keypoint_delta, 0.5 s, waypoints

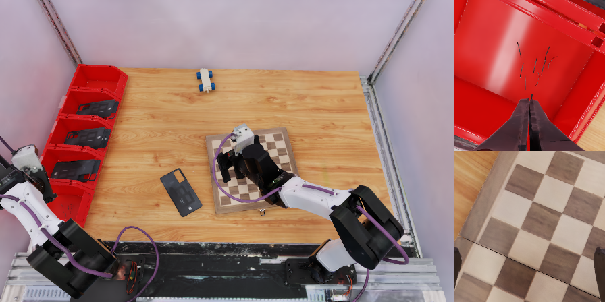R 31 894 471, -47 48 74, 85 3 52, 91. L -496 874 340, -19 85 48, 93 -1 37, 1. Camera 992, 1 87 49, 100 -1 0

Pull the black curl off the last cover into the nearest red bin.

R499498502491491498497494505 L490537498497504492505504495
